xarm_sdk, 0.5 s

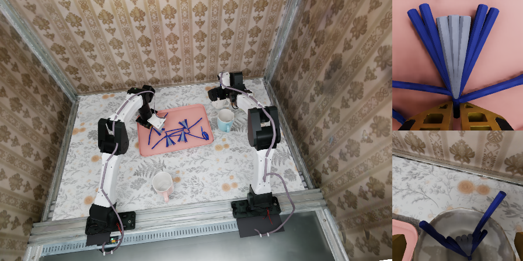R 577 -229 122, 74 32 -59, 36 -93 -4, 92. L 464 147 17, -1 -2 -100, -82 57 -1, 3. Camera -192 -49 961, 54 -4 -84, -10 -100 -2
right.set_servo_cartesian([576.8, -229.2, 122.0, -175.7, -53.7, 17.8])
right.set_gripper_position(842)
left.set_servo_cartesian([463.6, 146.9, 17.4, -179.7, -1.5, -125.0])
left.set_gripper_position(27)

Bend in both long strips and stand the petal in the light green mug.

right.set_servo_cartesian([532.1, -228.7, 176.3, -173.8, -56.2, 20.0])
right.set_gripper_position(850)
left.set_servo_cartesian([460.5, 136.9, 60.4, -172.8, -4.9, -121.9])
left.set_gripper_position(0)
